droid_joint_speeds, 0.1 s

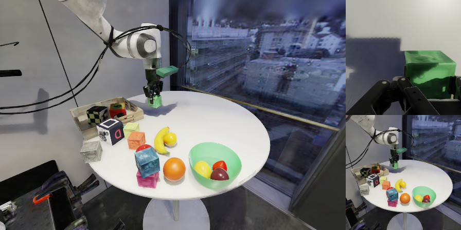R joints 3 35 13 -91 -8 124 -87, 673 160 99, -1 0 -100, -96 -29 1, 48. Camera 255 -418 399, 60 63 -48, 72 -69 -1

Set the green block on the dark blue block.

[-0.18, -0.38, 0.00, -0.49, 0.08, 0.13, -0.17, 0.90]
